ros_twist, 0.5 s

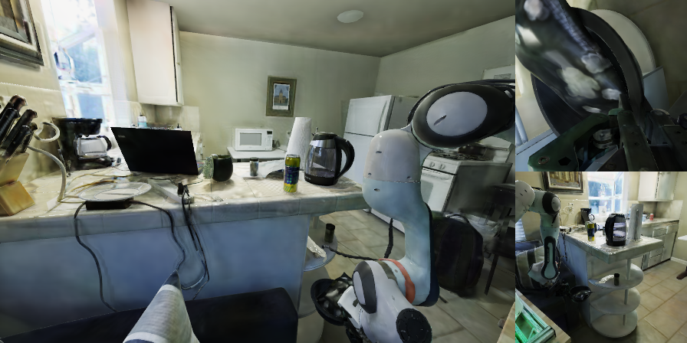R 399 96 -357, 55 -31 -78, -64 45 -63, 11. Camera 134 617 293, 82 -49 -28, -50 -86 4

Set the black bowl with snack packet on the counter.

twist: {linear: {x: 0.003, y: 0.088, z: 0.207}, angular: {x: -0.01, y: 0.00, z: 0.11}}
gripper: {position: 0.000}
